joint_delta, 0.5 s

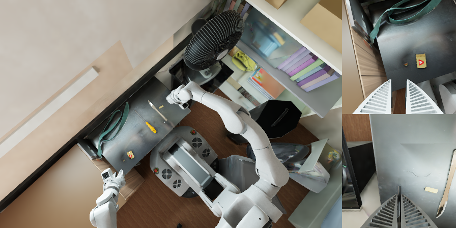R joints 30 -15 -154 -53 -16 48 16, 694 -228 55, 31 0 -95, 0 100 0, 3. L joints -57 57 147 -92 -118 61 4, 557 349 146, 30 -9 -95, -30 -95 -1, 27. Camera 415 35 1300, 15 -15 -98, -70 -71 0

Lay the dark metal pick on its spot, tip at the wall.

R470501498498490469492497 L500500500500500500500502
